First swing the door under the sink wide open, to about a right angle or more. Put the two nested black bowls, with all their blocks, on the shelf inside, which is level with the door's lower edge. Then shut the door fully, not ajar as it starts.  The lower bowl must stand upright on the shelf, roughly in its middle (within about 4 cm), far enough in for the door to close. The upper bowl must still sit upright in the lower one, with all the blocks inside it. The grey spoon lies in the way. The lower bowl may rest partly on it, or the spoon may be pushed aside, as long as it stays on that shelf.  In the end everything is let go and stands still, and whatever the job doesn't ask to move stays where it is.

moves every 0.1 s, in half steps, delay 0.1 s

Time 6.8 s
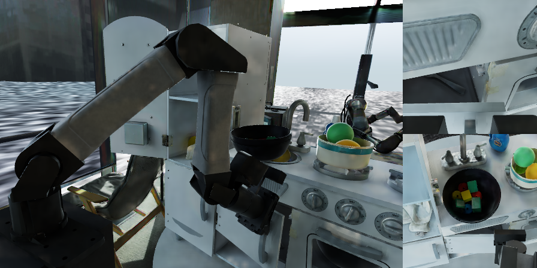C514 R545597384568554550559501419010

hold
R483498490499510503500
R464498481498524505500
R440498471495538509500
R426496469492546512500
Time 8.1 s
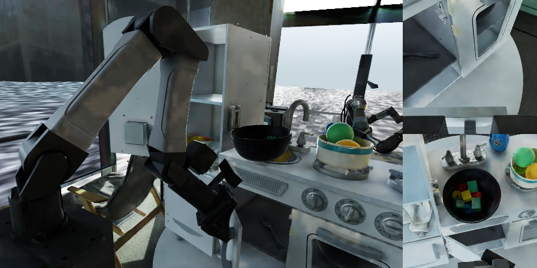C514 R515597376575566503504501400010

R431492508496530510500
R426492514498534512500
R436492514498528512500
R432492520499530513500
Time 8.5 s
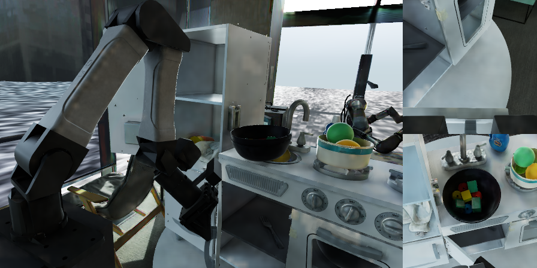C514 R504597377571569491486500401010

R427492527500532515500
R433492526499528513500
R428490535500528515500
R424490546503532518500
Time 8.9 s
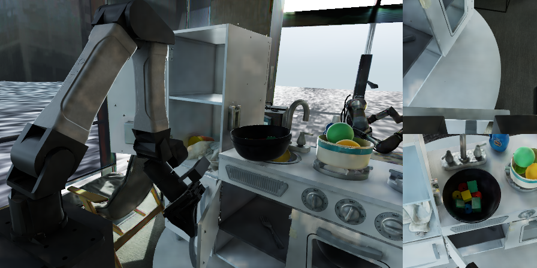C514 R495597381566572479470499405011

R429490543505528517500
R432492551506528515490
R442492553505528513490
R448492552505526513490
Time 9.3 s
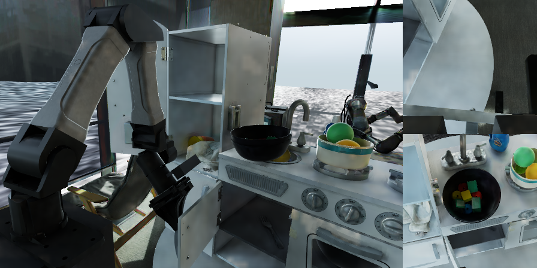C514 R486597386558576471457499410011

R454492550505520513490
R461492547507516510490
R467492545507512510490
R472492542506508508490
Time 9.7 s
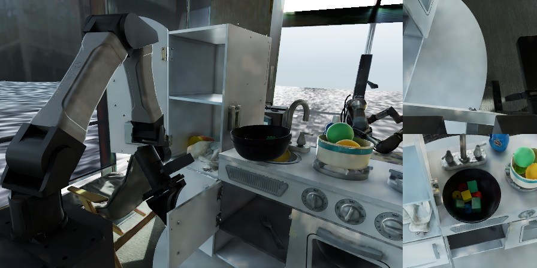C514 R481597390552578466446499416011

R477492543506506508490
R479492542506504508490
R479492542506502508490
R479492542506500508490
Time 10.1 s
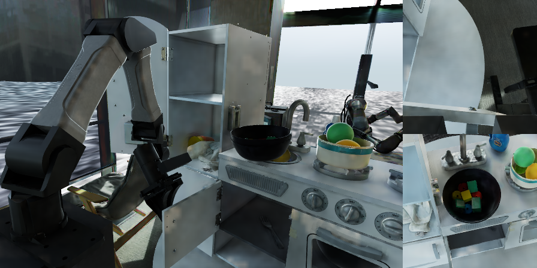C514 R479597393549579463441499419011

R481494541506498508490
R483494538506496508526
R489494531505494507526
R496494526504494505523
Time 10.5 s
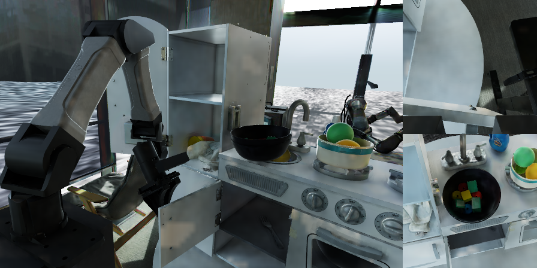C514 R476597396547581464440499420036

R498496516
R499496513
R499496513
R501496513
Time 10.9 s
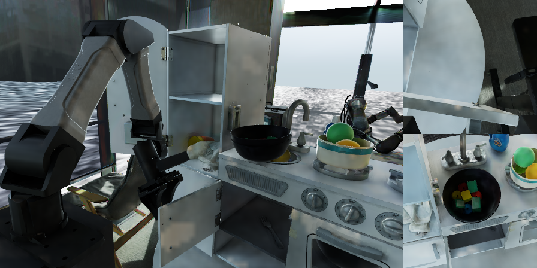C514 R476597397546581465441499419036

R500496511
R501496506
R500498504
R502498504
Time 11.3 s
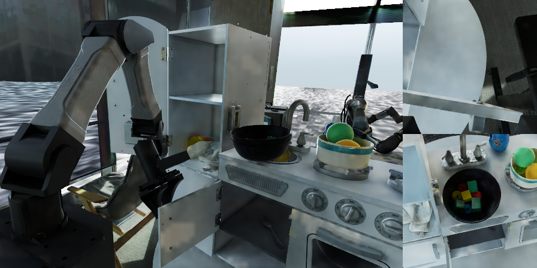C514 R476597398546582466441499419036

R502498504
R502498504
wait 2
R501474506
R500450511
R501406517
R503376523
R522362515507500501500
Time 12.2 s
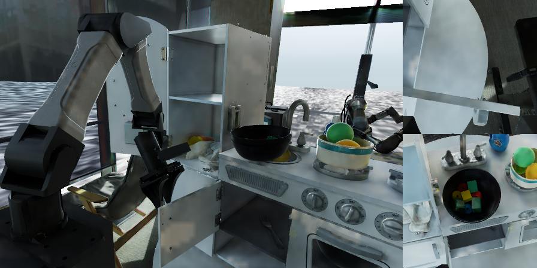C514 R477586402547582468442501419036

R539364499510502504500
R564384477519502509500
R592402465524502511500
R602414465531500513500
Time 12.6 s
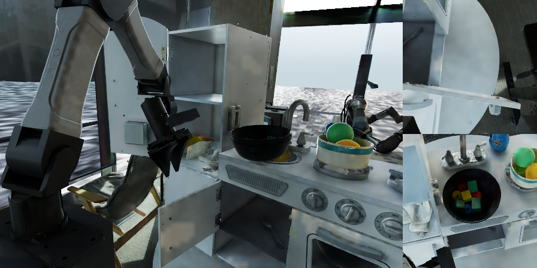C514 R489561402544587480438514422036

R601424472536494513500
R595430483540490513500
R595430492545488513500
R597430513547488513500
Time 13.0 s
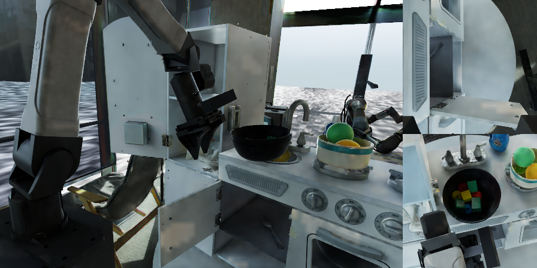C514 R507549397538592498435525428036

R603422537550488511500
R577436548543488508500
R546468541529488507500
R514506527514490512500
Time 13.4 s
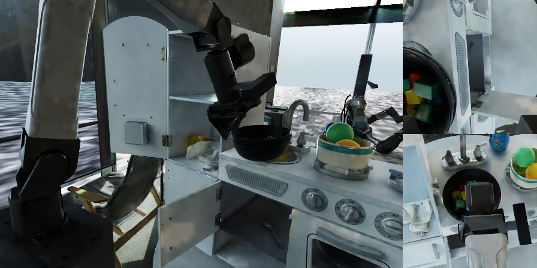C514 R521536402539590519437541434036

R501524517505492513500
R507518512504496509500
R513510510505500507500
R518506507505500507500
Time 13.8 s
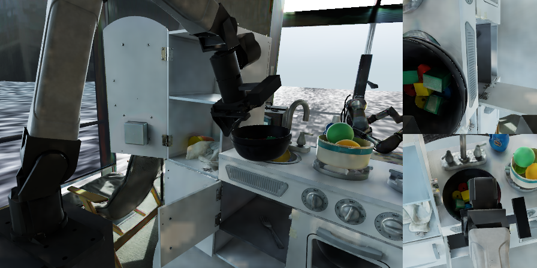C514 R520536405535591523438541433036

R519508505504502505500
R515514500501502506500
R508520499499502507500
R507520497498502505500
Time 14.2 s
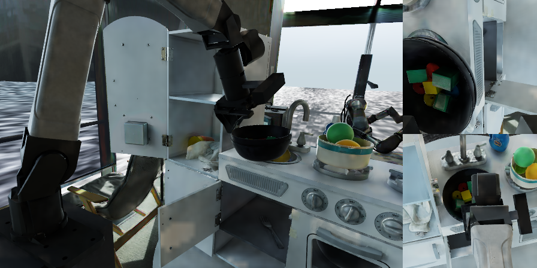C514 R522535407535590526438543435036

R507522495496502506500
R506522493496502506500
R506522493496502506500
R503520492496502506500
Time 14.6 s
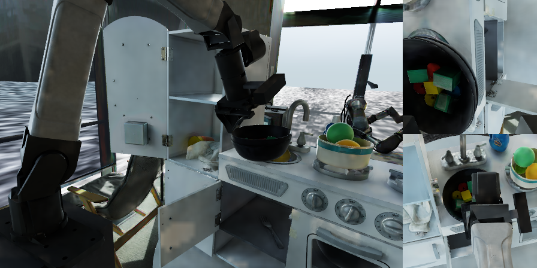C514 R523537406534591526437542435036

R502512495
hold
hold
hold
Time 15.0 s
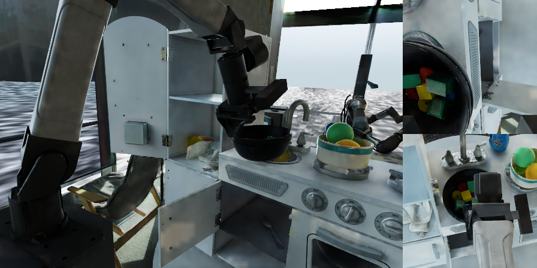C514 R523538406533591525436540434036

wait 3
R506514504
R512530508498500501500
R520546511496500502500
R527552517496502502500
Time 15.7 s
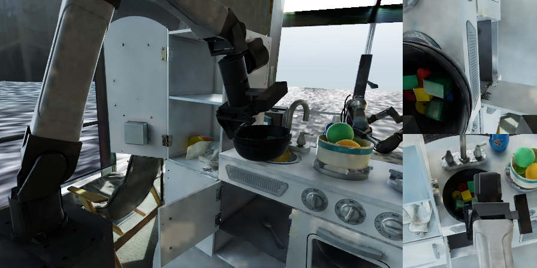C514 R523543406529593522435536433036

R532548519
R535542520498502496500
R530522515499502494464
R524506511501502493464
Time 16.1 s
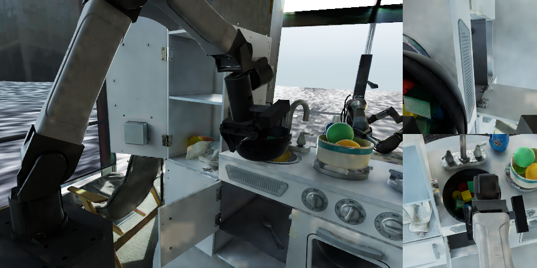C514 R527550408528594521434534433015

R516496506503502492479
R505502502500500496493
R502504504500500496493
R503504503500500496493
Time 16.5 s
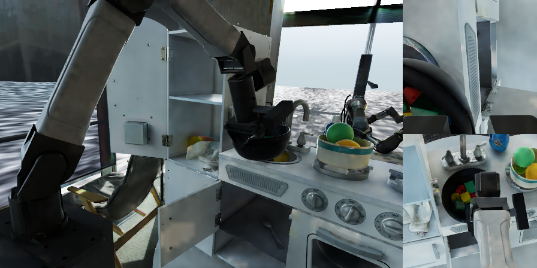C514 R528549409529593521435535433008

R504486498
R503468492
R501450491
R499432487
R500434489
R503438492502500495493
R508444494506502493493
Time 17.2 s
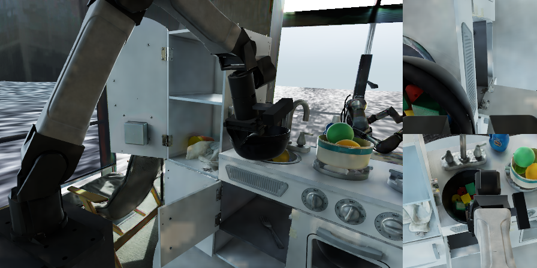C514 R526548407526595519434532432008

R510448498505502491493
R513448499507502491493
R511448500507502491493
R512452502507502491493
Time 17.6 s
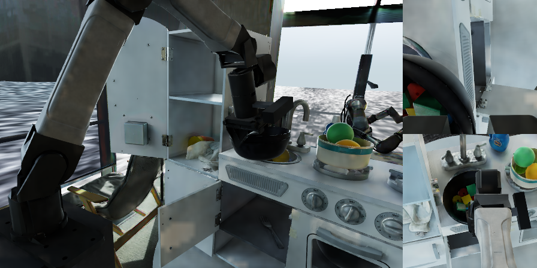C514 R526546406526595518434531432008

R513462505507500491493
R512476508506500493493
R505494507
R502504504
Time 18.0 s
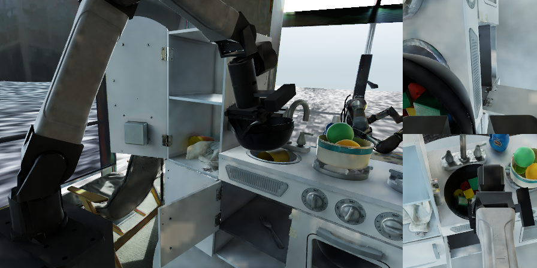C514 R528540406530593520435536433008

R502506504
R502506504
R502506504
R502506504
R502506504
R501506502
R499506503
R498506501
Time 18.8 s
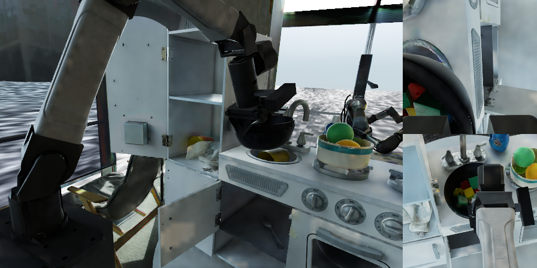C514 R528540407531593521435537434008

R498508501
R497508499
R497508499
R497508499
R496508500
R496506500
R481506482
R465506465502502499493
R447504442
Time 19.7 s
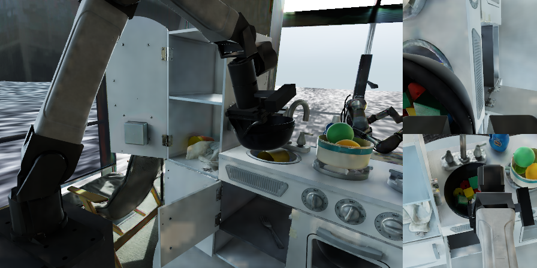C514 R526543405530593520434536433008

R442482431507504495493
R454460437511504489493
R461462445514504483493
R460478447515504485493
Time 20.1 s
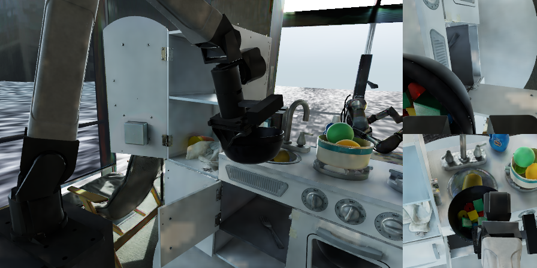C514 R514544392530593521432536436008

R452496444512504488493
R469498463508502492493
R478516474509502490493
R486532482511502489493
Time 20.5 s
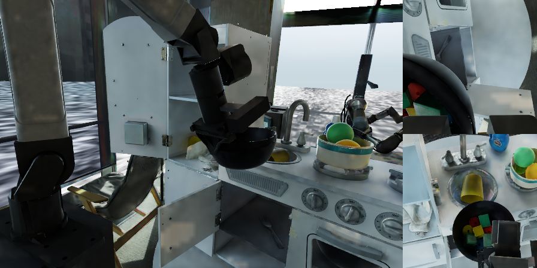C514 R508546385532592522432539438008

R479546476511504489493
R488558483509506492493
R504558498512504486493
R517560510514504483493
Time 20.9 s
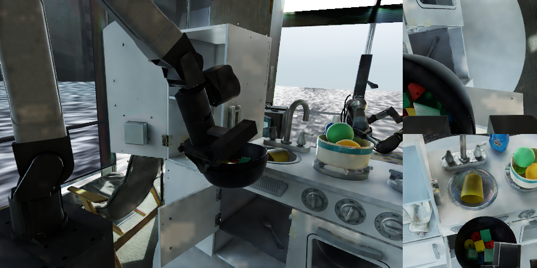C514 R502560380533591523431540440008

R523540514513504486493
R523548514512506488493
R523554514512506488493
R522570515512508488493
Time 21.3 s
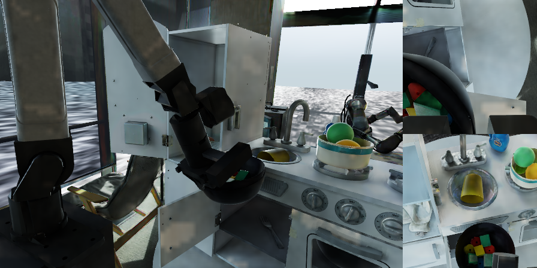C514 R503570381537590525432544442007

R515552509509506492493
R515550511511508491493
R524548516513508486493
R525564518513508486493
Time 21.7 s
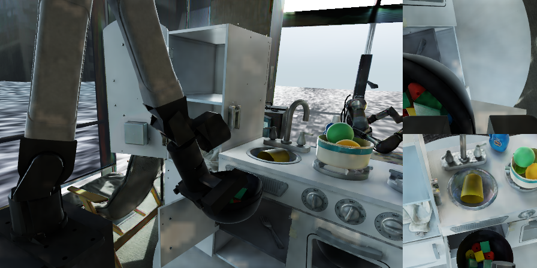C514 R503582380538589526431546444007

R518548512511506489493
R519546514511506489493
R526546519513506486493
R526562519515508485493
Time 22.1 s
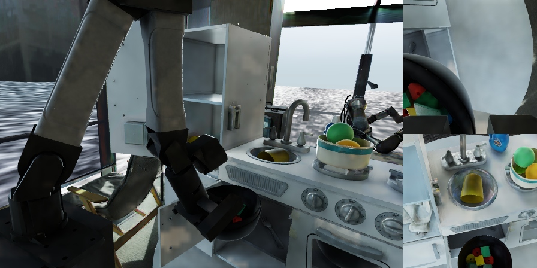C514 R503592380539588527430547446007

R520546516511506489493
R529540527512506486493
R546536541514506483493
R554546549514506483493
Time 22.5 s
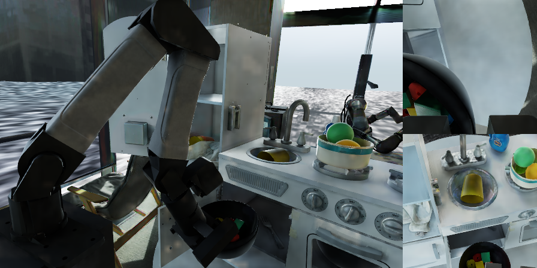C514 R504605382540587528429549449007

R556540559512506486493
R560528568508506488493
R557514563506506489493
R559504566503506492493
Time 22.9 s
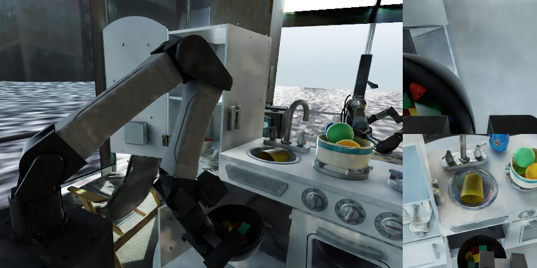C514 R511610391544584532432555451007

R548508558499506498493
R535514546495506504493
R530520546494506507493
R528526545491506510493
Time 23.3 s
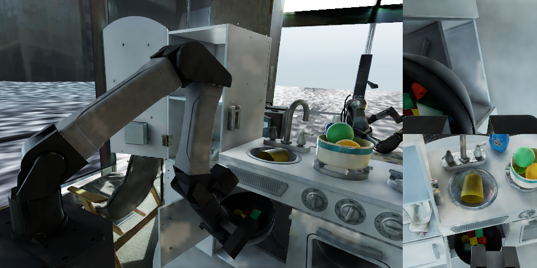C514 R521609402548580536434560454007

R522528536491506508493
R518526532491506508493
R514528527492506508493
R511534526492506506493
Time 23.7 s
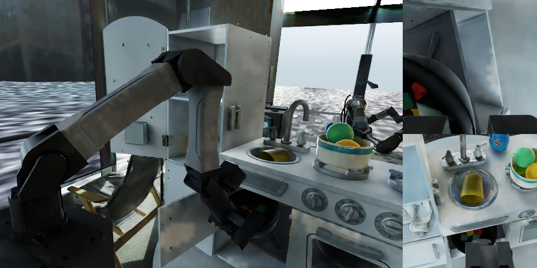C514 R526611411547581535433558454007

R510534528493506505493
R510532528493506503493
R511530530494504502493
R516522528497504499514
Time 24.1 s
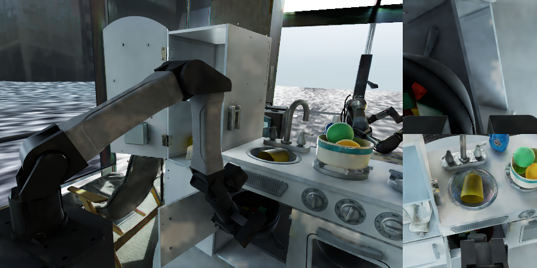C514 R528615416546582534433558453007

R517514523500506496500
R517506519503506492513
R514508512502506490500
R507516506502504488507
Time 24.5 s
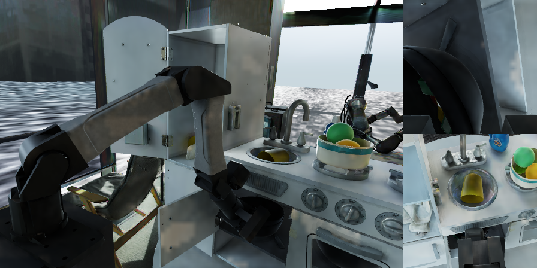C514 R532613421551577538436564456021

R517510508504506485508
R523502514508506479514
R527500517510504478508
R533498521513504475514
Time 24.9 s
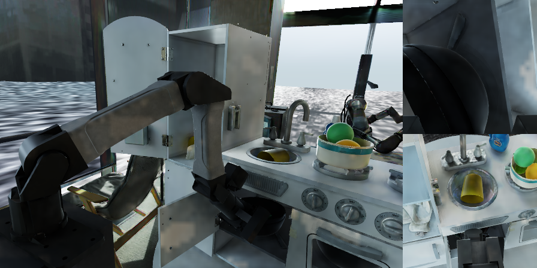C514 R536612424558570543442572461039

R537496521514504472508
R540494522515504470513
R541494519515506470507
R540494518513506470511
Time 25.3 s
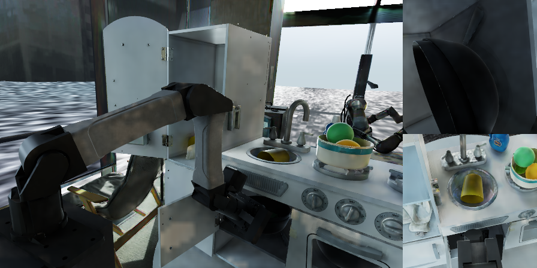C514 R541610428567556550453583470055

R539496514512506473505
R539496514512506473509
R539498514511506476505
R509504492506506482500
